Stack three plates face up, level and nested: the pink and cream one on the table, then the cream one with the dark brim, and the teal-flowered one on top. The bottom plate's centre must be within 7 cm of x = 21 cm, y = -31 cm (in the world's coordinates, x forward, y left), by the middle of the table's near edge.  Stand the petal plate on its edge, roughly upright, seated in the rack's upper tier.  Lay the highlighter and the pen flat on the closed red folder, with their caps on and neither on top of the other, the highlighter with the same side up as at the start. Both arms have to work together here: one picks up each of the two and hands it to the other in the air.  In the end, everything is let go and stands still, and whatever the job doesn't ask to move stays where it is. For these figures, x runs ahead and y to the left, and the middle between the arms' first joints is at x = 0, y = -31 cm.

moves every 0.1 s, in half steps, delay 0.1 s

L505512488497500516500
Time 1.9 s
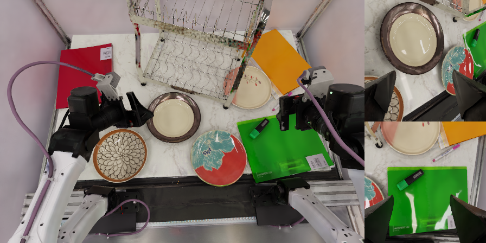C570 R586642306495568573597486519084 L470654309554557562581445480084

L511526475494498534500
L517542455491498558489
L513550445490496578489
L499552442493490592485
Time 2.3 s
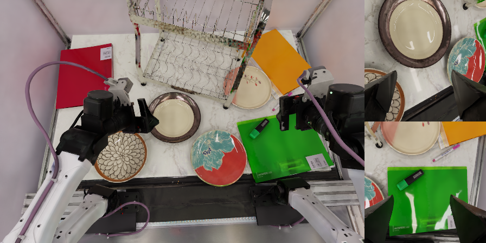C570 R586642306495568573597486519084 L476662301544571556590462478073

L485548447496484598492
L475548448502482602487
L467548450506480605492
L465542448514482605487
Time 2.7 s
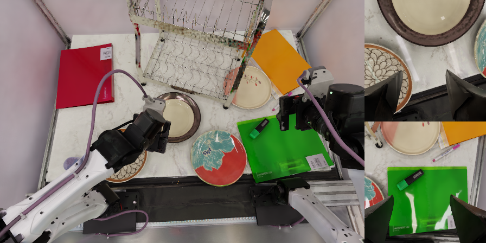C570 R586642306495568573597486519084 L480673289508587549596507474058

L465538448518486603492
L467530450524490598489
L469524452527492594493
L474508462528494576492
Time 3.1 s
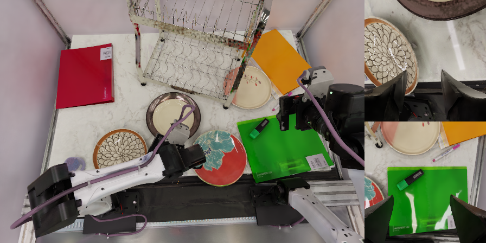C570 R586642306495568573597486519084 L479685277465578552580553473045

L478498471524496564500
L479478489520496539500
L484468503517498523500
L485464509513500513500
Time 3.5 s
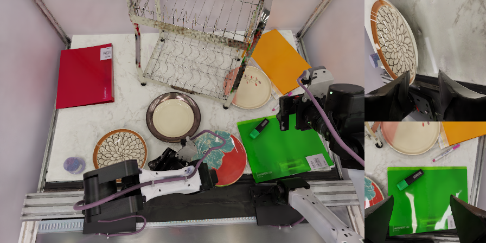C570 R586642306495568573597486519084 L478689272447565555566572478041

L489466511512502509500
L491468510508502508500
L493470510508502508500
L494474508506502508500
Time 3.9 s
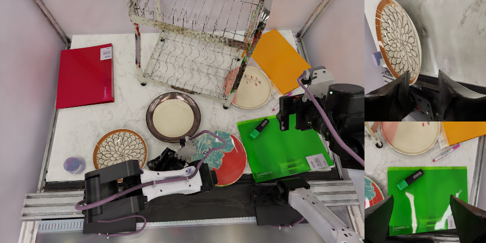C570 R586642306495568573597486519084 L477688273446562557565574481041

L494480506504502506500
L492488502502502506500
L496494500
hold
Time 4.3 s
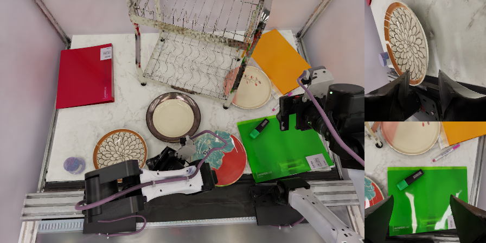C570 R586642306495568573597486519084 L476685274445559559562576482041

hold
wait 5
L492520502
L482536505
L469548508
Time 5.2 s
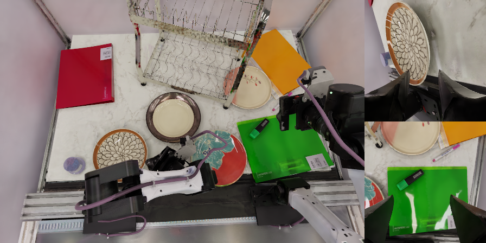C570 R586642306495568573597486519084 L476686274445559559563576482041

L457552512
L457548516498500500495
L459542518500500498495
L463540518500502496493
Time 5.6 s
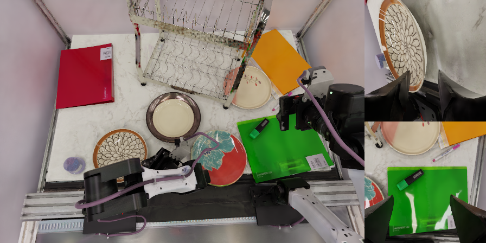C570 R586642306495568573597486519084 L470692275444559558562576482037

L465538518
L465538518500502498494
L465538518
L473530512500502500491
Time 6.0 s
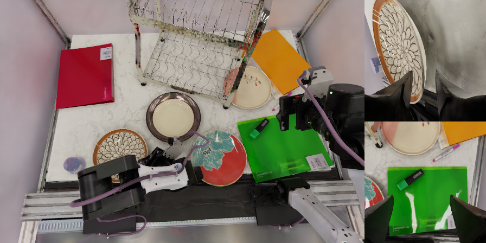C570 R586642306495568573597486519084 L465697277445560558563576482030

L483520509502504500494
L492512508
L492508506
L488506503
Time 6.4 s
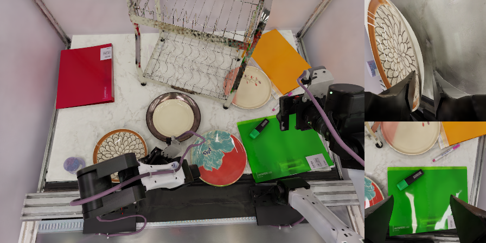C570 R586642306495568573597486519084 L465699277446560559564575482024

L486506503
L488504501
L494502502
L498502502500498498475
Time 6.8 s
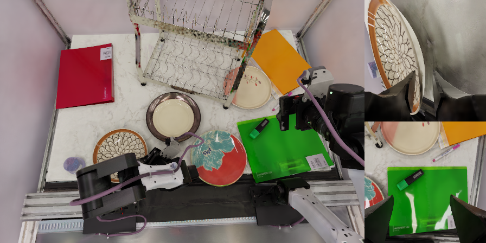C570 R586642306495568573597486519084 L463699278446559559562576481024

L498502502500498498475
L498500500500498500486
L504506498498498496493
L504506498498498496493
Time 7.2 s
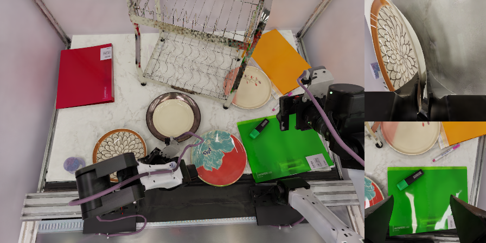C570 R586642306495568573597486519084 L462699278445559560561577480007

L504506498498498496493
L504504498
L504504496
L508476502
L512448507
L517408513500500496493
L523376517500502496493
L518350527505514490493
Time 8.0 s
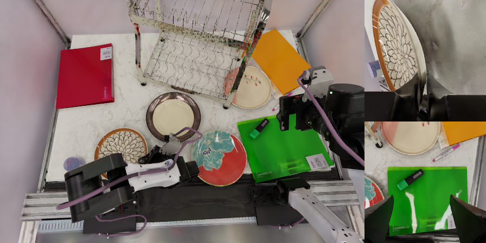C570 R586642306495568573597486519084 L468693280452565558572568484007

L498334532506524492493
L480328533508534492493
L478330535513540491493
L486334537515544487493
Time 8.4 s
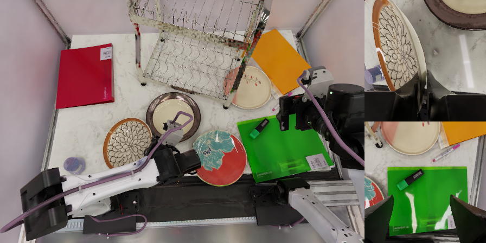C570 R586642306495568573597486519084 L473671284473571566585549481007

L494338538517544483493
L502338538521542477493
L512338541524542473493
L522338541526540465493
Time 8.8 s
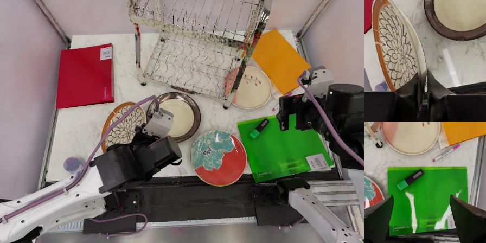C570 R586642306495568573597486519084 L472650288498569572589535469007

L532336542528540460493
L542334542533540454493
L550328543537540450493
L556320541541540444493
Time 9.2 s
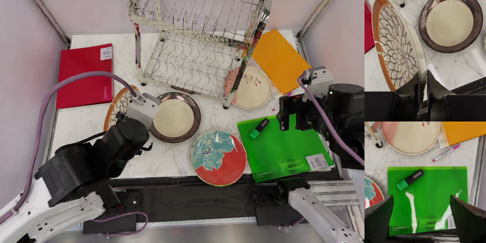C570 R586642306495568573597486519084 L473633291521562575589519459007

L560310541546540439493
L562298540550540435493
L564284538554542431493
L564270534560544429493
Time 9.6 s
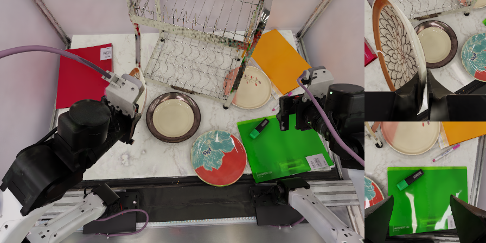C570 R586642306495568573597486519084 L476617295543550576587500451007

L564256530564546430493
L563248526566548430493
L561238520568552430493
L561234514568550432493
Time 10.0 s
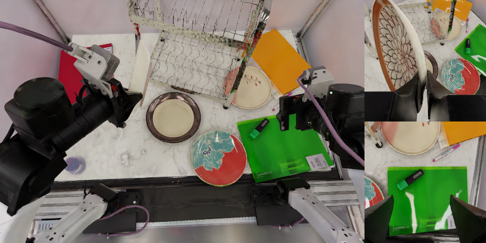C570 R586642306495568573597486519084 L479598302561527575579482442007

L562232506570548436493
L558252495567544446493
L549274487565538454493
L529316478558526465493
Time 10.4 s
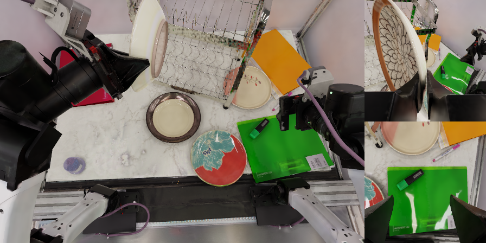C570 R586642306495568573597486519084 L486578308574503567565471429007

L518352471554518475493
L508376468549512483493
L504388470547508487493
L502392472545506487493
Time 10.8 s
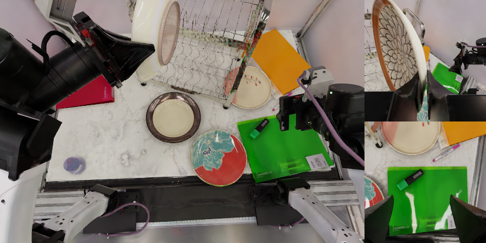C570 R586642306495568573597486519084 L489572307578496563559470425007

L499394474545504489493
L499396476543504488493
L499410480541504490493
L501432488533502492493
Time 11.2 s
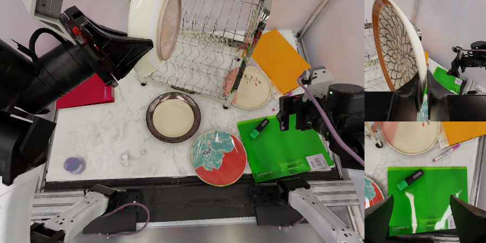C570 R586642306495568573597486519084 L488564304579488561557476421007

L500460498522500493493
L500476504514498497493
L498484506510498497493
L500492506
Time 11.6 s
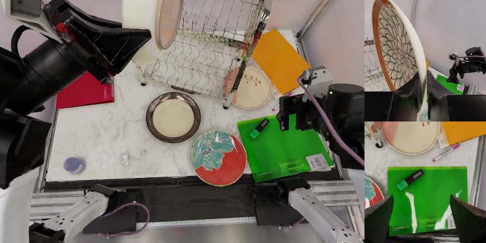C570 R586642306495568573597486519084 L489559303579481558555482419007

L500500506
L500508506
L500512508
L500514508494498502493
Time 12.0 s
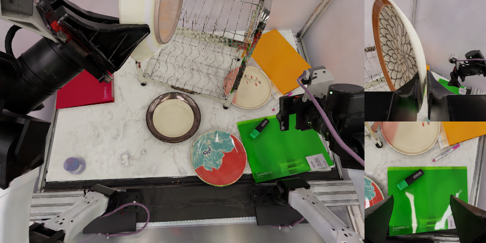C570 R586642306495568573597486519084 L489557303579478557555484418007

L500514506494498502493
L500512506494498502493
L500512506
L500512506
L500510504
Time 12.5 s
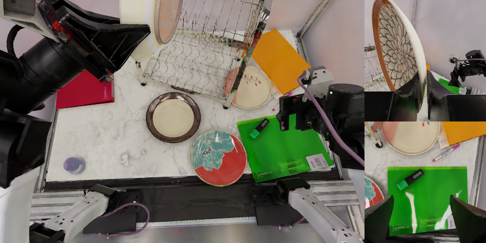C570 R586642306495568573597487519084 L489558304579478558555483418007

L500510504
L500506502
hold
hold
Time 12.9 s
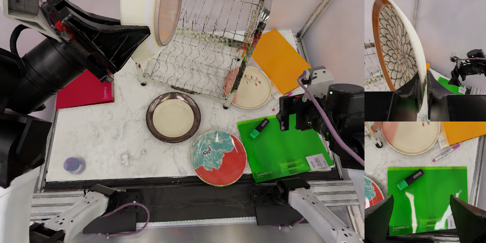C570 R586642306495568573597487519084 L488559304578480559556481419007

hold
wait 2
R504516506490510505500 L508498529
R505532512479520511500 L517498557
R509556521463536518494 L529498592504500500493
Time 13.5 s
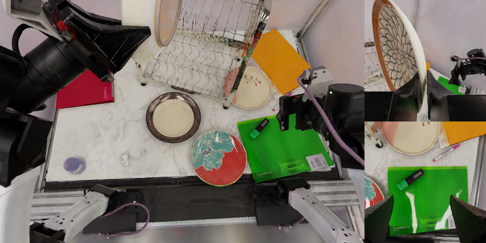C570 R586643307496570572598488517084 L489561307578482559556480420007

R510572527451548523494 L534486604510500499493
R510576531444556527492 L532472606514500497493
R510566533446562529500 L529450594522500493493
R508558531452566529494 L529434584527500492493
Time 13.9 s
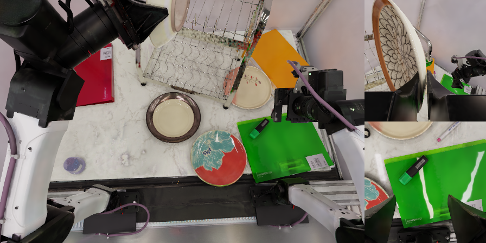C570 R588660311503589545600499494075 L496570330578490562558475422007

R504558530452568529500 L527428580531500492493
R500564530448570529494 L528436578529500492493
R498568530446570527500 L530448578524502493493
R496566528448568525494 L530464574520502493493
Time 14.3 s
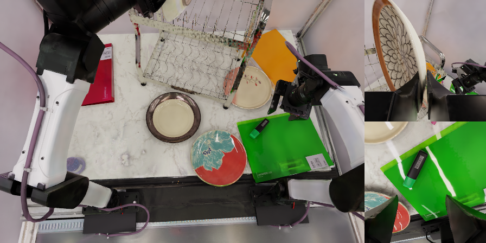C570 R590673317502599516592505461069 L500569347577486562558478422007

R497560524451564523500 L530470572518502495493
R495544518459554520495 L525478558518502495493
R495530514465546518500 L522476543518502495493
R492506504477530511500 L518476529520502495493
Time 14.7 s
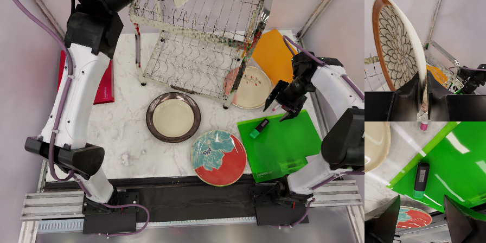C570 R591686321494600494577501436063 L505575363577487562559477422007

R492490500488518507500 L517470523522504493493
R492480496494510504500 L512452503524504493493
R494478496496506504500 L505438486524504493493
R496478498 L502428472522504493493
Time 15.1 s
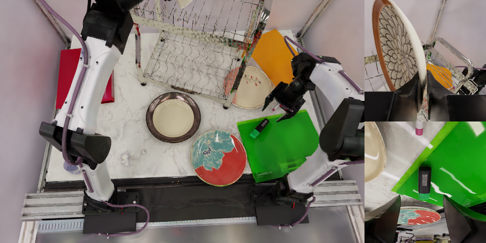C570 R590687322491599491572500430063 L507582370577488563559476423007

R498478498 L500420466524504493493
R498482498 L500420466524504493493
R498490494 L500426468522504493493
R498496492 L502436472520504493493
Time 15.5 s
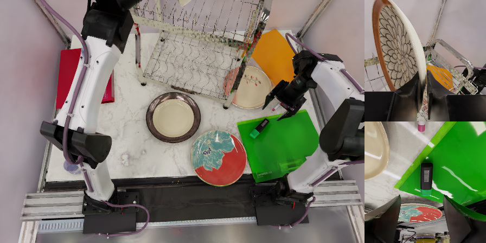C570 R590685322490599490571500430063 L507578369577485562559479422007

R500498496 L501452476514504495493
L501474482508502498493
L499488488
L496494492
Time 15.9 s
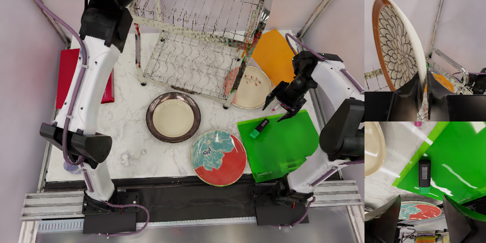C570 R590684321490599489571499430063 L507572367578479559557484419007

L496496492
L496496492
L494496494
L496496494
L496500496
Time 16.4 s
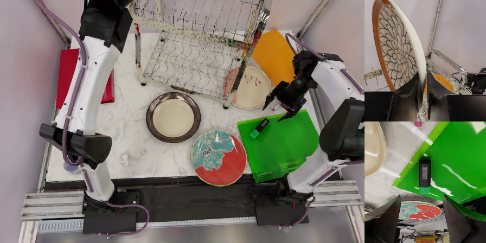C570 R590684321490599489571499430063 L507571366578478559557484419007

L498504500
L500508504
L500512506
L500510508
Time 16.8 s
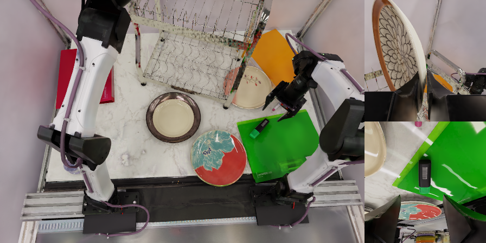C570 R590684321490599489571499430063 L507571365578479559557484419007

L500508506
L500506506
L500506506
L500506506
L500524506
L500542506
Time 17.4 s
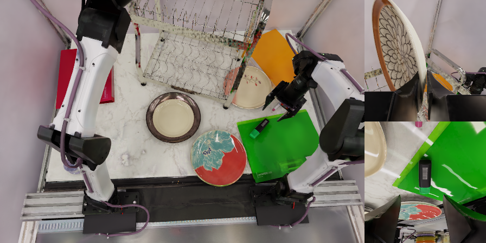C570 R590684321490599489571499430063 L507571365578479559557484419007

L500556506
L500554504
L498534500506500496493
L494516496510500495493
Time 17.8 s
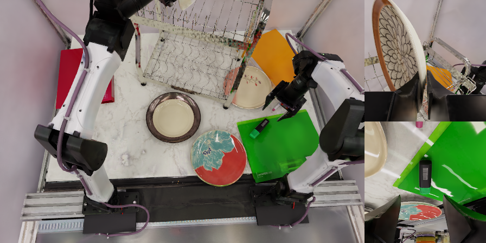C570 R590684322490599489571500430063 L507585367578485561557479421007

L492502492514500495493
L491496487516500495493
L493498488512500495493
L492504492510502495493
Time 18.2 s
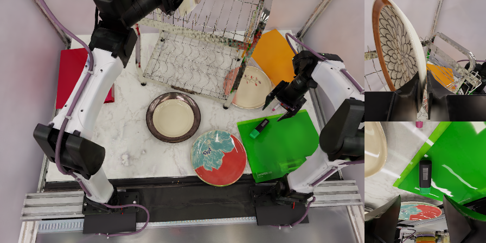C570 R590684322490599489571500430063 L507588366578483560557481420007

L492510496508502496493
L492516498506502496493
L492514498
L494510498
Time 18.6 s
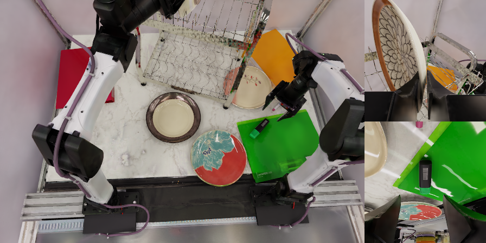C570 R590684322490599489571500430063 L507589366578480560558483420007

L496506496
L496502496
L496502496
L496502496
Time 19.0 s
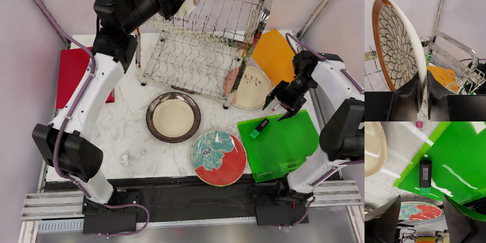C570 R590684322490599489571500430063 L506590366577480560558483420007

L496502496
L498498496
L500496494
L500496496
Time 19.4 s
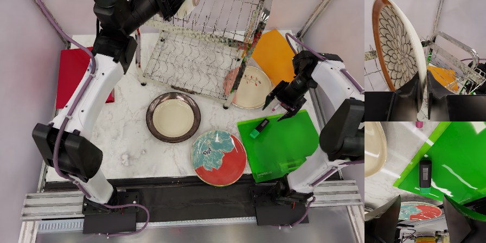C570 R590684322490599489571500430063 L506590366577479560557483420007

L500498496
hold
hold
hold
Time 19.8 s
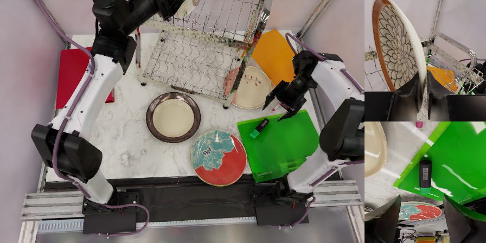C570 R590684322490599489571500430063 L506590366578479559557483419007

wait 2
R500526492500500500493 L505546512484500503493
R499552486500500500493 L511592523468502506493
R499574482498500500492 L511590523468502506514
R499586474 L511586521468502506507
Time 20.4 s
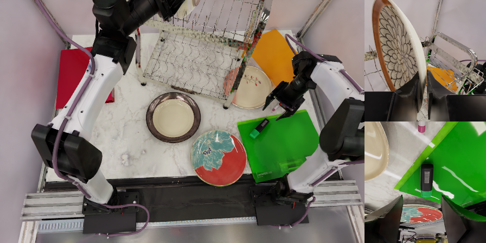C570 R590689321490599490571500430055 L506590366578479559557483420007

R499578484 L511584521468502506517
R501572490 L511592523465502508508
R501564490 L503596518463502508517
R501558488 L495598512463502508511
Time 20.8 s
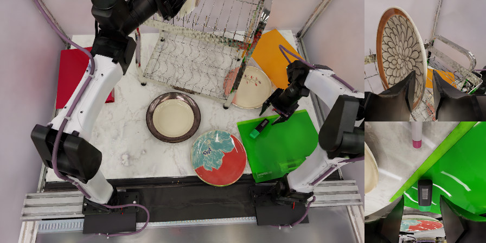C570 R590697321490599491571501429053 L506588365577476559556484419027

R499544484 L480598501463502508510
R499534482 L465588490468500506500
R499524480 L445576475472500504500
R499520478494498500500 L436568464474502504500
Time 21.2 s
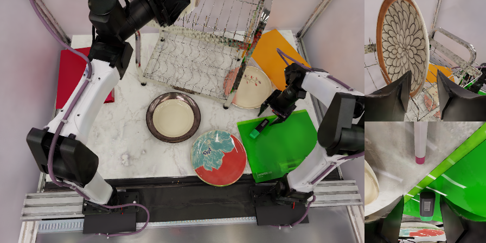C570 R590700322490599493571502429053 L501593362577480560557481420037

R497520474492498500460 L436572460474502503500
R498520472492498502460 L440578461472502502500
R499516476492498502460 L461594444460496494505
R501512482494500500477 L476604429449490485500
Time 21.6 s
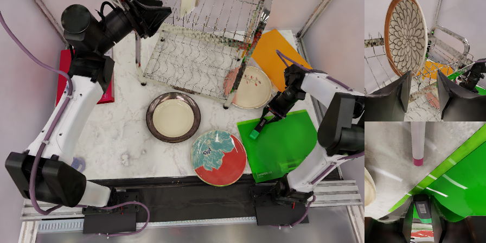C570 R590701321489599492571502429024 L489593352576478561558481421038

R499512484494498500477 L502612404434480468510
R499512484494498500477 L516610395424468456507
R499480484 L530612390421464445511
R497450484496500500490 L528618399417460441507
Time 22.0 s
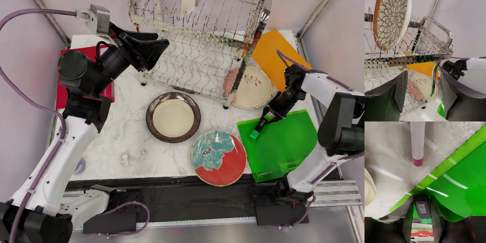C570 R590701321489599492571502429024 L492598328568475569555457429050

R467420488512506501490 L511636414413458441511
R436390496530514504490 L504652424409458443506
R389372512556524507490 L496672432407460449510
R353372518571530512490 L494684436409462453507
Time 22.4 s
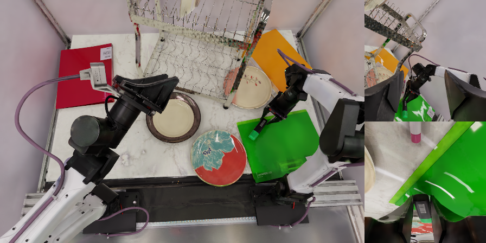C570 R584692319490600500569507428024 L495602304553471580536423448061

R332388522579534521490 L489704451410460457512
R328402530581536527490 L486716461410458459508
R331402544584540533490 L488724507418448467511
R335396555586544539490 L484716541425438474507
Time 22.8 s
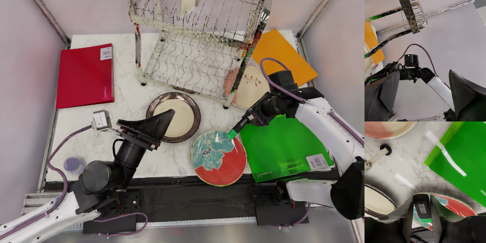C570 R558679315484593534562536431024 L495619291540484590505402480075

R338384563591548547490 L482684565441436487508
R342370565593550555490 L486656565454444493500
R346354557597552564490 L490614541470462504500
R349338549600552572490 L489584523479478511500
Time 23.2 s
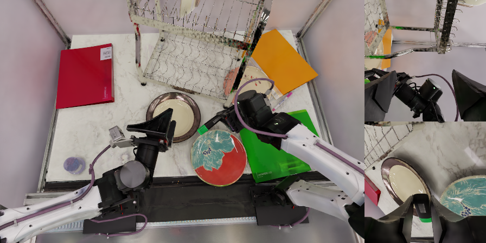C570 R532672315476572565548567443024 L494636300515502599492400503083

R363336522598550574490 L491568512485488517500
R378342499592550573490 L494564506487492523500
R415362485576544564490 L498570506486494529500
R443372481565540560490 L502576506484494533500
